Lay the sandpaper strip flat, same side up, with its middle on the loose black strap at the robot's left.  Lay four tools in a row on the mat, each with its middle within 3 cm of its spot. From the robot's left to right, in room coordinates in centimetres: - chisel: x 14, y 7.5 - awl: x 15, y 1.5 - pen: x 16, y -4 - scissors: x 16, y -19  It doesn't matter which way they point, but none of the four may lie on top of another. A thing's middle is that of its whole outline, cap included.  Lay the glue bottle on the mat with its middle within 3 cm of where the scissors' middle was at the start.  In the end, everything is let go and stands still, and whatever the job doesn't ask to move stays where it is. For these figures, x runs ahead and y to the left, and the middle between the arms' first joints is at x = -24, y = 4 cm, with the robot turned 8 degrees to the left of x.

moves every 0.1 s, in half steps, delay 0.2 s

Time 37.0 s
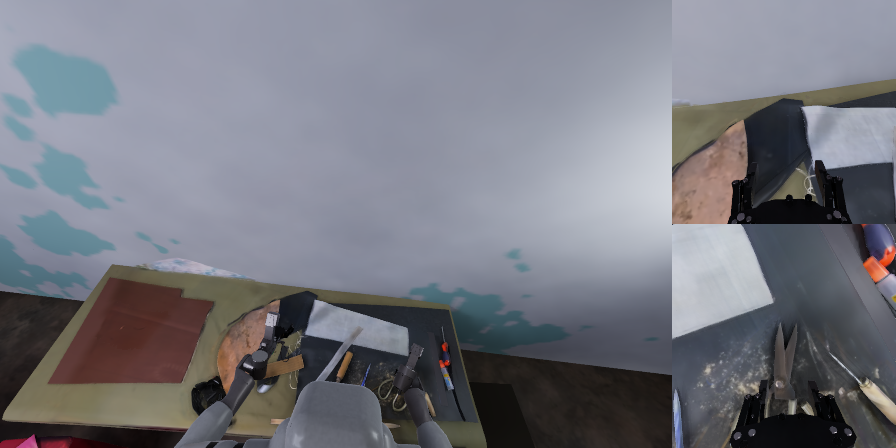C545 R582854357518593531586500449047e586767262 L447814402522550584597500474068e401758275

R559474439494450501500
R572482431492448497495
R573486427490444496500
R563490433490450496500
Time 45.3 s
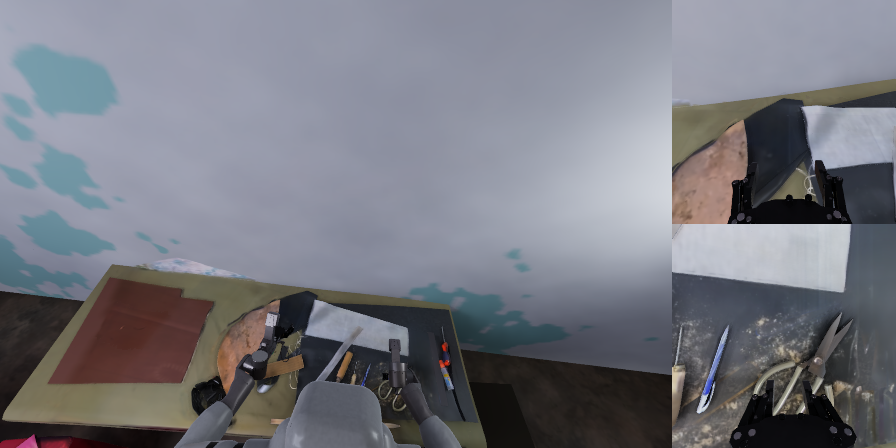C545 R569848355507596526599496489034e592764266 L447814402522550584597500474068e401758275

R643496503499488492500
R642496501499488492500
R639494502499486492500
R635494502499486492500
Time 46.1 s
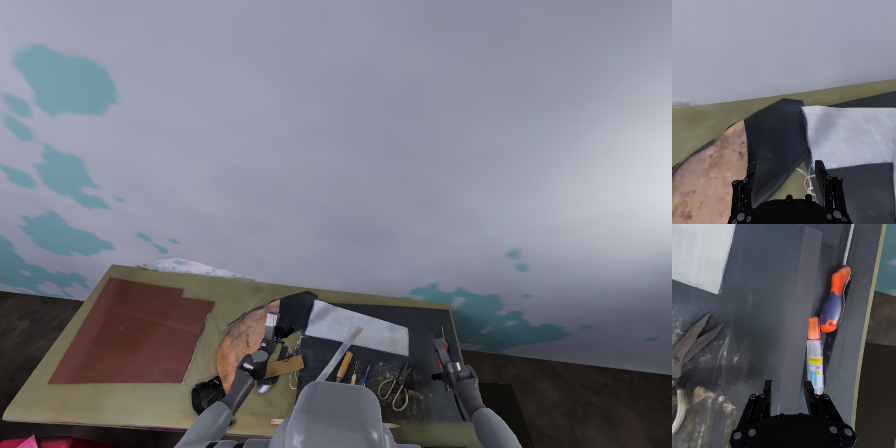C545 R621847356509596527599488509037e618742269 L447814402522550584597500474068e401758275

R532498501
R514498500
hold
hold
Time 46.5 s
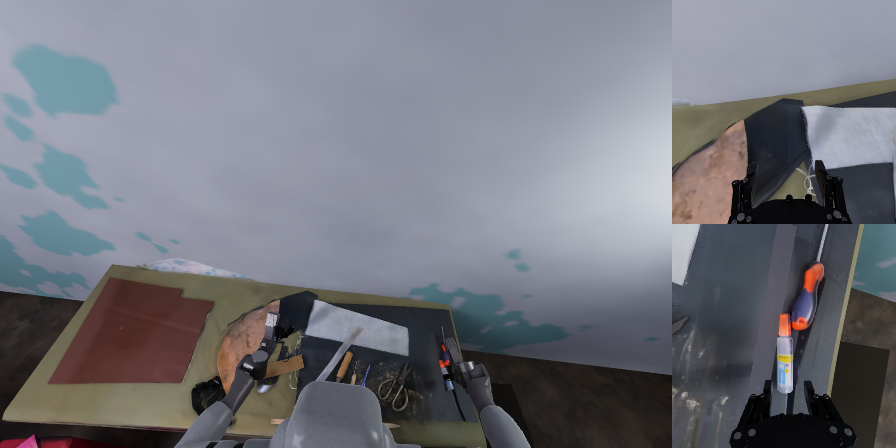C545 R631846356510596527598486512037e620739271 L447814402522550584597500474068e401758275

hold
R501512504
R503526509
R502544512500498500500
R503552517
R504550515
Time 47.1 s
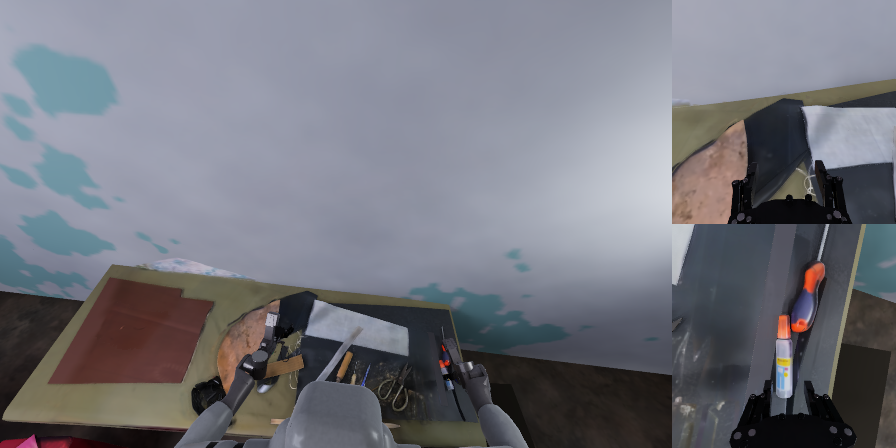C545 R632851358510596527598486513038e618741274 L447814402522550584597500474068e401758275

R502546514
R501534508
R497524504
R500514502
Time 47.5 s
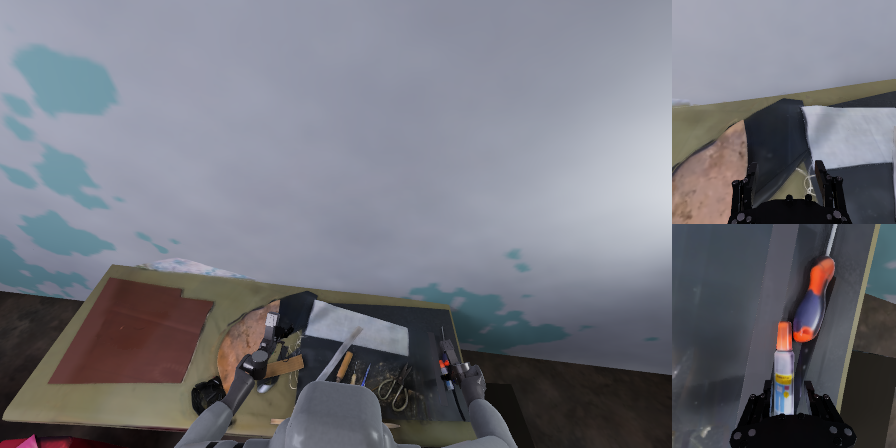C545 R633860360510596527598486513037e612746280 L447814402522550584597500474068e401758275

R498510502
R498506502500498500494
R496506501500498500494
R496508499500500500488
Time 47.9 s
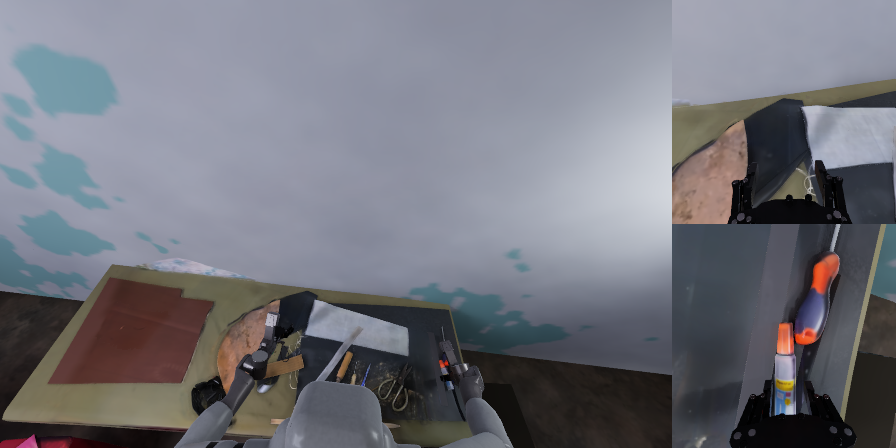C545 R634862360510596527598486513037e611747282 L447814402522550584597500474068e401758275

R498508500500500502491
R498504500500500500483
R500500500500500500487
R496502499500500502488
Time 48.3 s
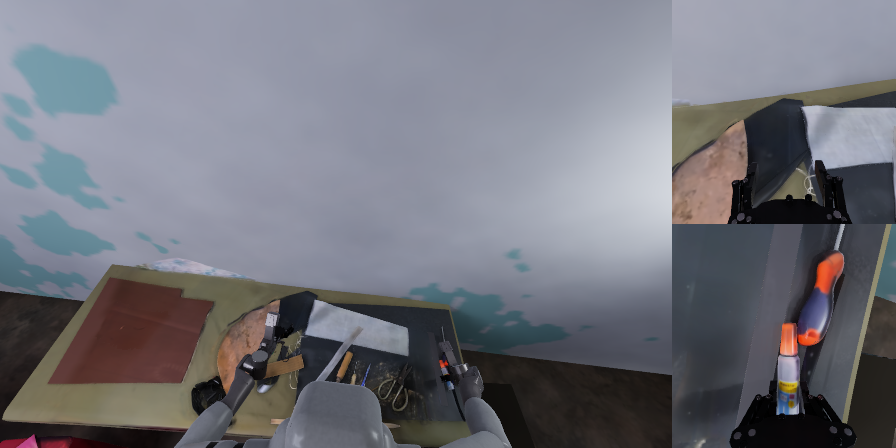C545 R634863360510596527598486514025e610748283 L447814402522550584597500474068e401758275

R498502500500500500488
R498500500500500500488
hold
hold
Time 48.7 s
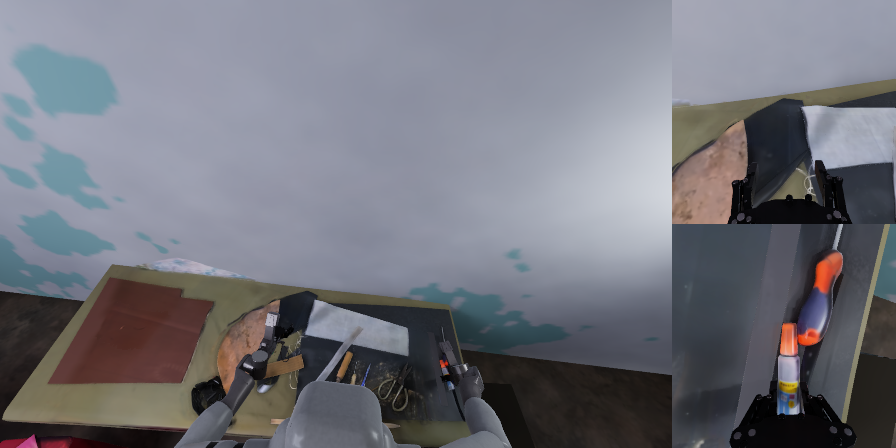C545 R633863360510596528598486514025e610748283 L447814402522550584597500474068e401758275

R500486498
R498472498
R494456497
R485448492
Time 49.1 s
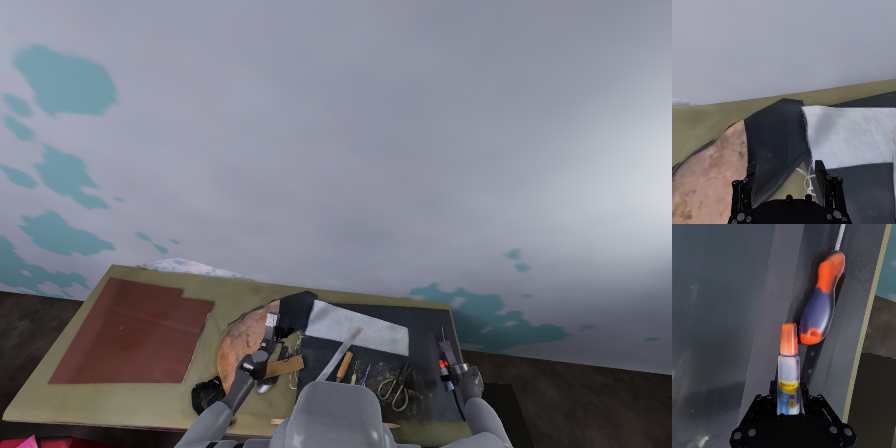C545 R633861360509596527598486514025e612746280 L447814402522550584597500474068e401758275

R482456489
R480466487
R487484492e505498479
R496496497e498506489
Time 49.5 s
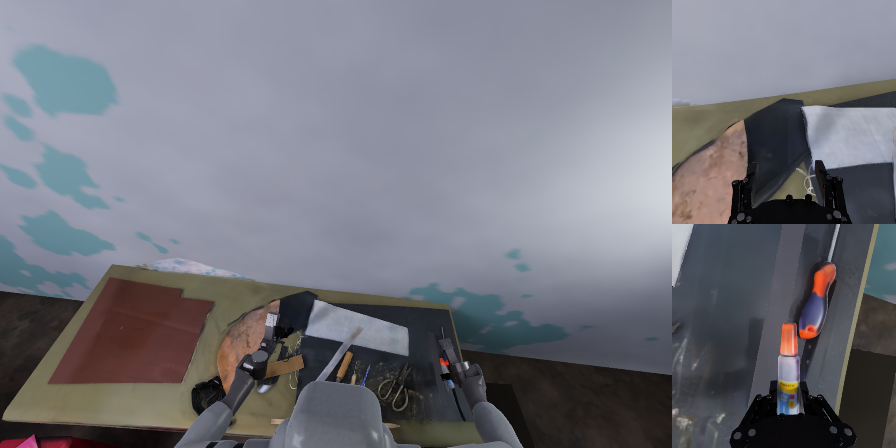C545 R629852358510596527598486514025e616743275 L447814402522550584597500474068e401758275

hold
hold
hold
hold
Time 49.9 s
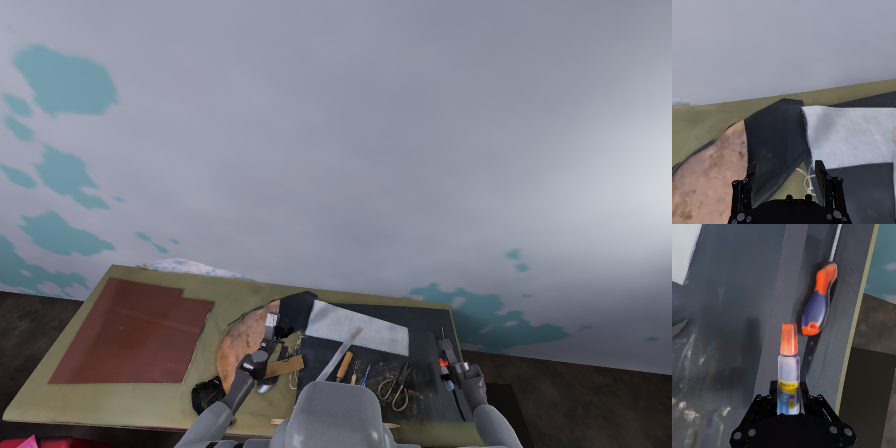C545 R629852357510596527598486514025e617743272 L447814402522550584597500474068e401758275

R480498489500504502490
R463498478499506504490
R441502462501506506490
R431502452501510508490
R411504437498512510490
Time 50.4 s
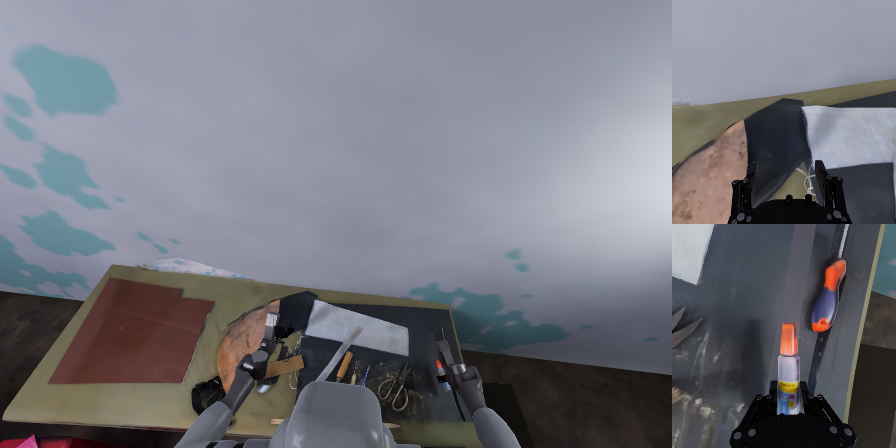C545 R622851354509596528599488510025e617744268 L447814402522550584597500474068e401758275

R399502433498512510490
R397510433498512512490
R407514438498512512490e470528445
R429522452499508508490e469528456
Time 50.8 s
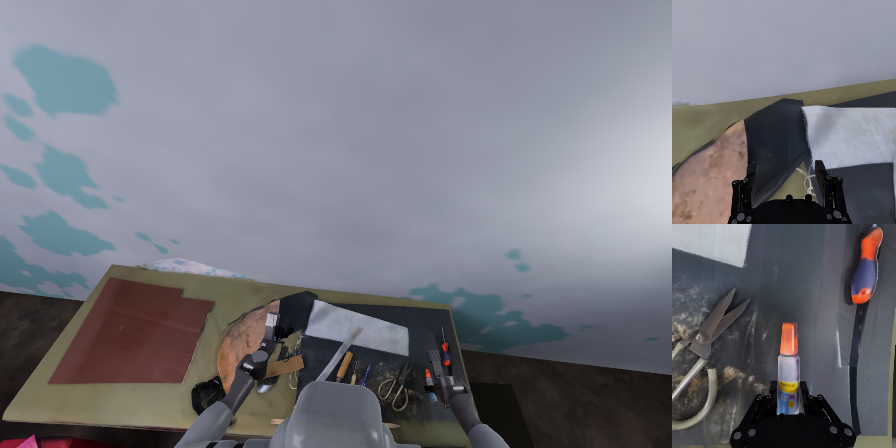C545 R606851344505596527600494501025e616746259 L447814402522550584597500474068e401758275

R443526462499506508490
R469528479499504504490
R484526489
R497522495
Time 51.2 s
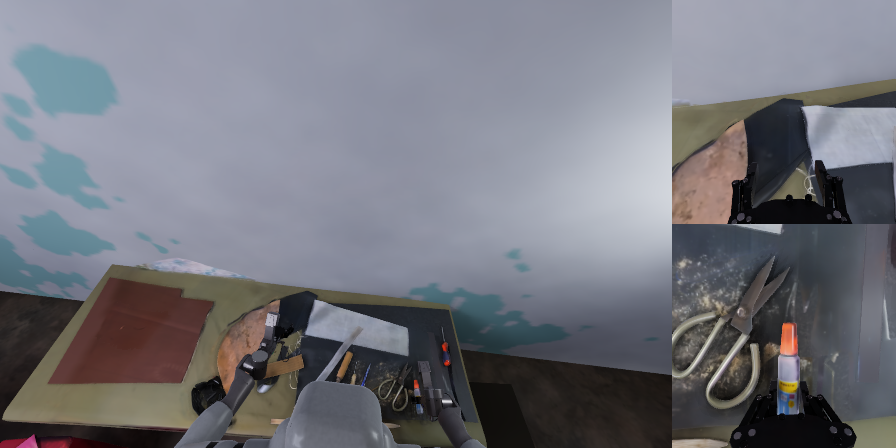C545 R592855335501597526600500496025e611750252 L447814402522550584597500474068e401758275

R500516500
R502508502500502500514
R500502500500502500514
R502500502500500500510
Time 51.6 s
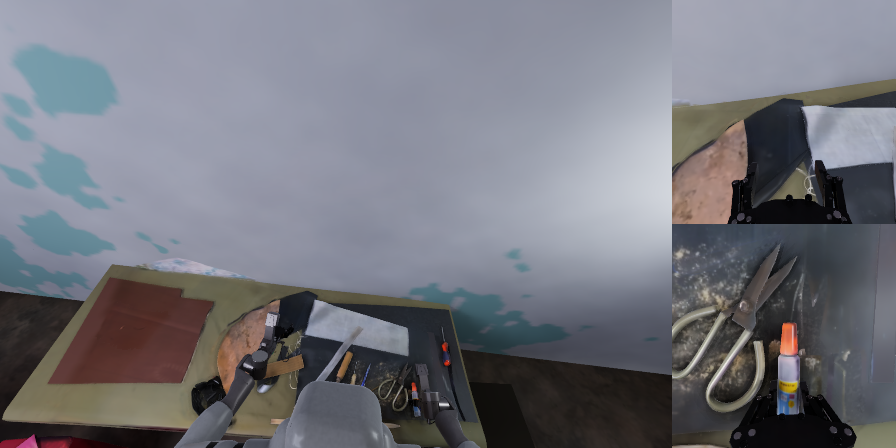C545 R591859334501597526600500495027e609752252 L447814402522550584597500474068e401758275

hold
hold
hold
hold
